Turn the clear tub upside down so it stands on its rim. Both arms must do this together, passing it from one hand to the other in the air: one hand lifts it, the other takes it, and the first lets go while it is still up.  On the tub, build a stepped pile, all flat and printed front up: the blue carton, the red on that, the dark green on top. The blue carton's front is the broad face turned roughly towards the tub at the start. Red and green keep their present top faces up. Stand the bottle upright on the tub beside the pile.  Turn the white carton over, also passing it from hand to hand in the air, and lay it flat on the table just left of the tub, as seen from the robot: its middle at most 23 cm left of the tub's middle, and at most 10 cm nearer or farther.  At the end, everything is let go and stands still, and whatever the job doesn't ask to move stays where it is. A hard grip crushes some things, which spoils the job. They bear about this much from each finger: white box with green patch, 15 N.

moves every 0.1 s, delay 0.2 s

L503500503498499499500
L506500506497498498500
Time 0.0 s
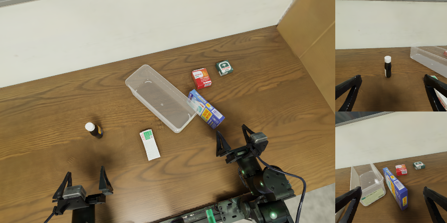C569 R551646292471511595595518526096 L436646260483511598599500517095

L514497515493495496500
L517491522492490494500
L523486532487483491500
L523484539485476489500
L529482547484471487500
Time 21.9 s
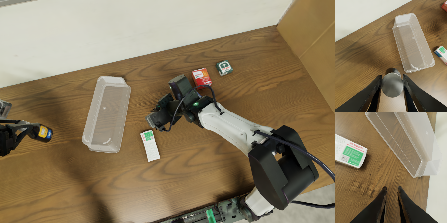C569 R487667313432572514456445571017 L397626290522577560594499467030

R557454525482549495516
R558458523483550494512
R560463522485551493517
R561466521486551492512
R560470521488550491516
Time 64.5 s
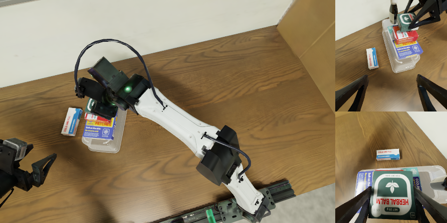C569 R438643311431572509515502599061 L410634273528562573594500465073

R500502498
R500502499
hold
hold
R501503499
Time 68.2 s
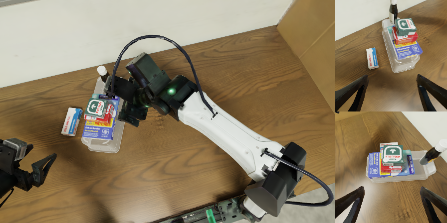C569 R462631306428569511517502599087 L410634273528562573594500465073

hold
hold
hold
hold
hold
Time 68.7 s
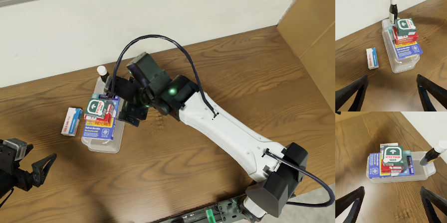C569 R462631306428569511517502599087 L410634273528562573594500465073

hold
hold
hold
hold
hold
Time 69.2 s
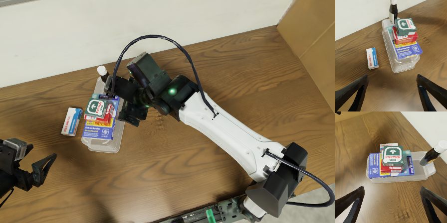C569 R462631306428569511517501599087 L410634273528562573594500465073

hold
hold
hold
hold
hold
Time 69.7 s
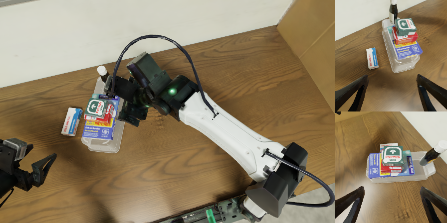C569 R462631306428569511517501599087 L410634273528562573594500465073

done
